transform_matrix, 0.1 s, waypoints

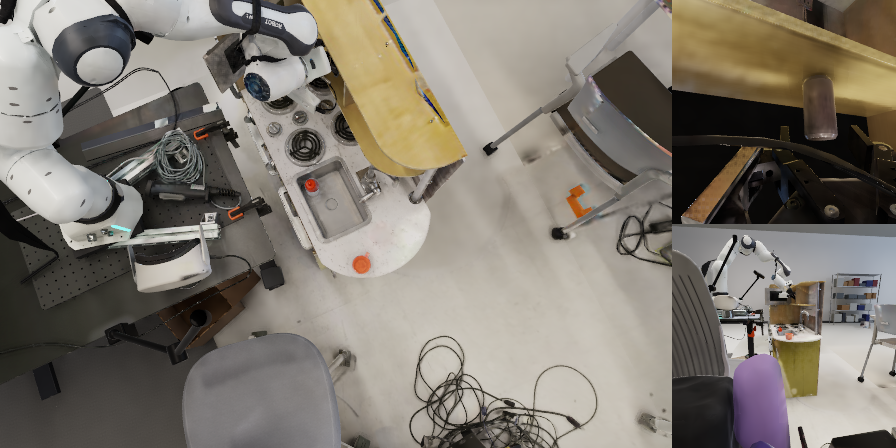R 714 163 298, 70 41 -58, -50 86 0, 57. Camera 439 -490 1375, 8 19 -98, 92 -39 0
matrix: -0.504 -0.504 0.701 0.714 -0.293 0.864 0.410 0.163 -0.813 0.001 -0.583 0.298; gripper: 0.057

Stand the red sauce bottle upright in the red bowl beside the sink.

matrix: -0.492 -0.511 0.704 0.714 -0.295 0.859 0.418 0.165 -0.819 -0.002 -0.574 0.302; gripper: 0.056
